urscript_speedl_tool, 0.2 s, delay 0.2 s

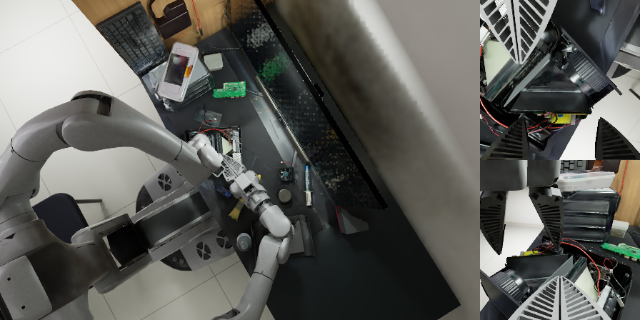R -68 1228 134, -57 42 70, 77 -1 64, 0. L -170 1222 167, -23 95 21, -66 1 -75, 94. Camera 1309, 0 99 10, 100 0 0

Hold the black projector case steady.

speedl(in_tool([0.002, -0.002, -0.003, 0.00, 0.00, 0.00]), a=5) # right
rq_move(255) # right
speedl(in_tool([0.010, 0.000, 0.009, 0.01, 0.01, 0.01]), a=5) # left
rq_move(56) # left
